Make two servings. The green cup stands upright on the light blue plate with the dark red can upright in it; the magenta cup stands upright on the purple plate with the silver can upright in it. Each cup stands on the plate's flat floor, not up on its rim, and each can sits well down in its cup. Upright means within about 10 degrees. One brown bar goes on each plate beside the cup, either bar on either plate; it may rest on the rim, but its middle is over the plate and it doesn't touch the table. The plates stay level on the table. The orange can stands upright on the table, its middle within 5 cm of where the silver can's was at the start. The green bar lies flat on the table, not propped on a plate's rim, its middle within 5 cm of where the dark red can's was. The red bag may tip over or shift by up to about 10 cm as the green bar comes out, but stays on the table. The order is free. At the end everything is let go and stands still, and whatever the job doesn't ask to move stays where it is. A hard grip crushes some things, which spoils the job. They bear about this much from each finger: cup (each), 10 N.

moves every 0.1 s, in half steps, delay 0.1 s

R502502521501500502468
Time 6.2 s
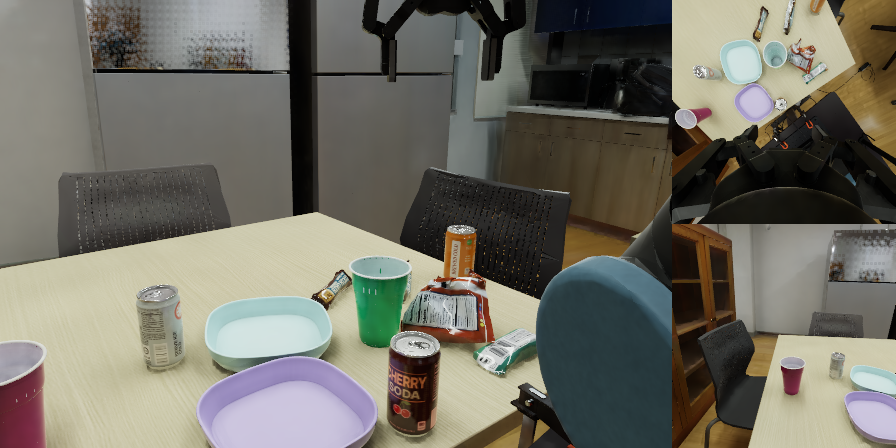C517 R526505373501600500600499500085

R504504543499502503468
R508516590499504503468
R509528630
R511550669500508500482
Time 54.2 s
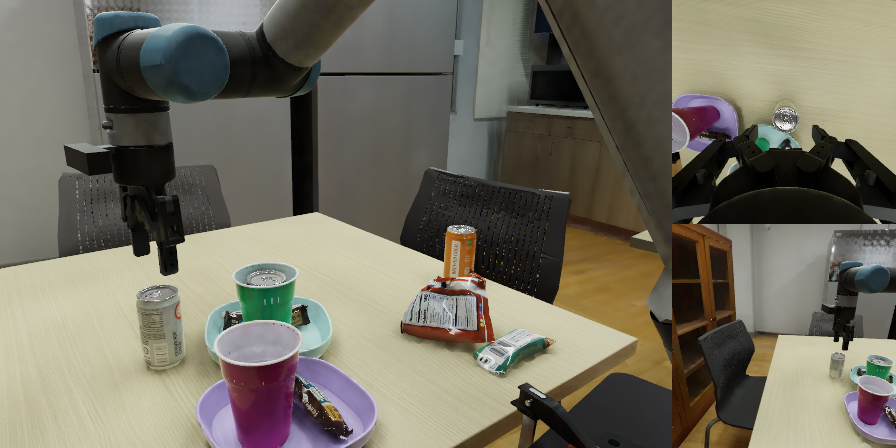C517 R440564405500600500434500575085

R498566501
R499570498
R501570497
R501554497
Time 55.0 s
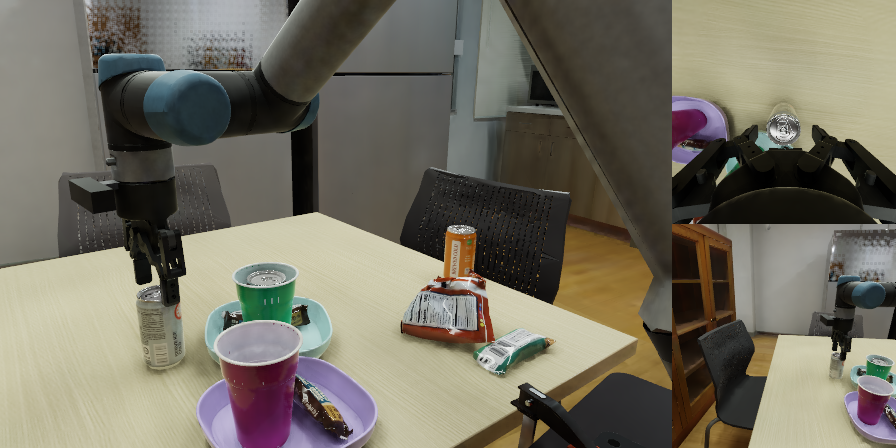C517 R439575406500600501434499575085

R503504496497500499460
R503502496499500498460
hold
R502498499500500500460
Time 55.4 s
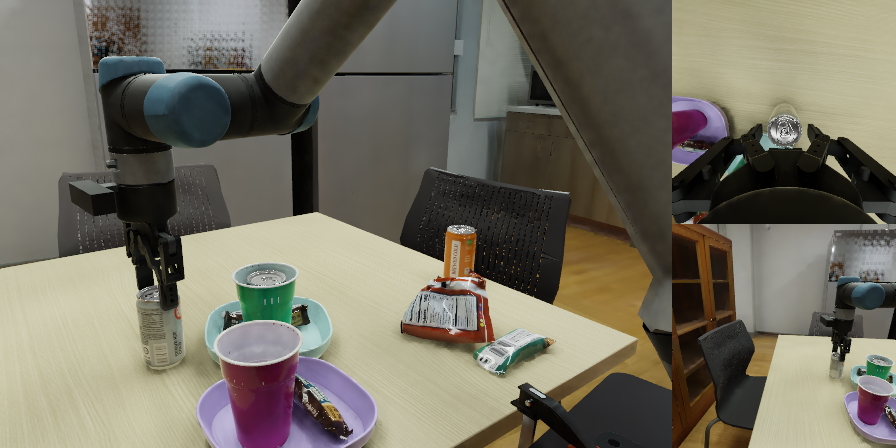C517 R439576406500600500434500575071

R502498499500500500460
R502478499500500500460
R501460497500500500460
R514424484500500500460
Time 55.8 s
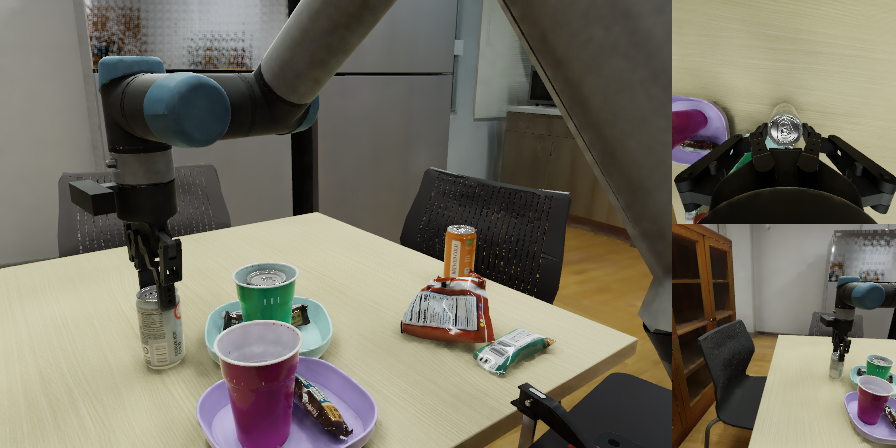C517 R440576406500600500434500575054

R529392472
R553364449
R575348426
R597344404
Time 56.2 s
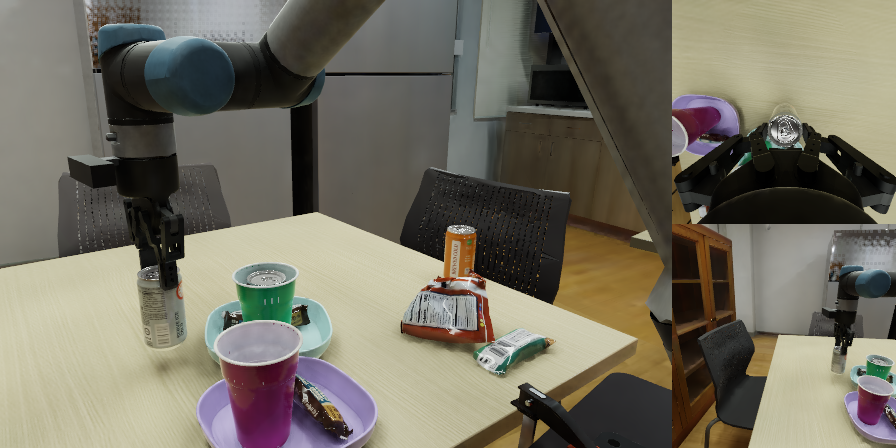C517 R442567403500600500434500575054

R610346390
R624356377
R632366371
R638388365
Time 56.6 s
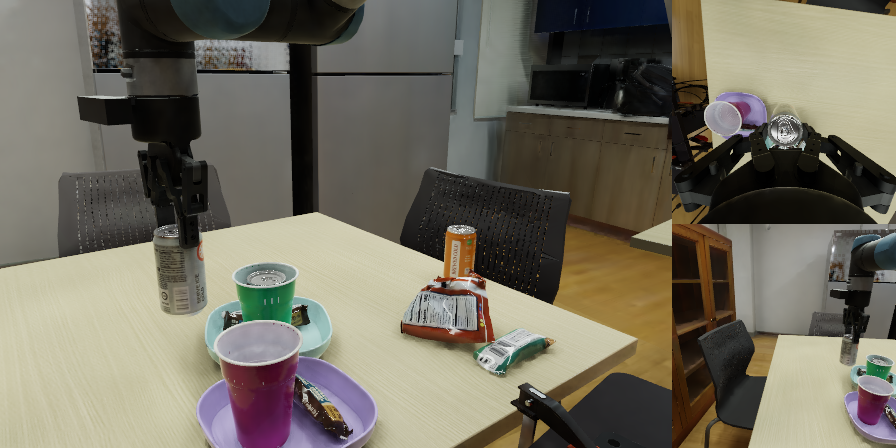C517 R455547390500600500434500575054

R643406361
R630452372
R617490385
R586524416
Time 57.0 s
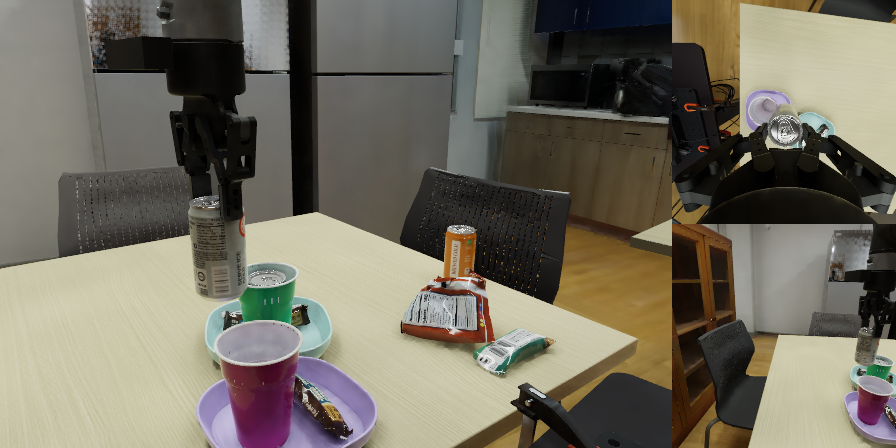C517 R469536376500600500434500575054

R559546443
R534540469
R519528484
R510514493
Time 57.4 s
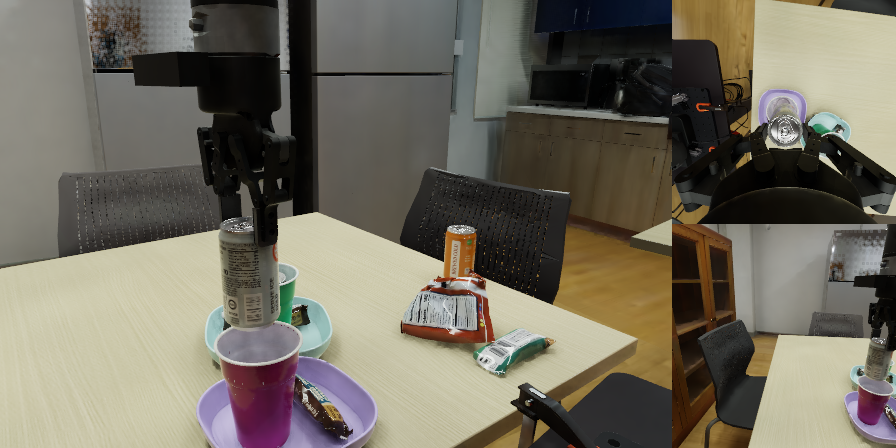C517 R479540366500600500434500575054

R505504497
hold
hold
R501496502
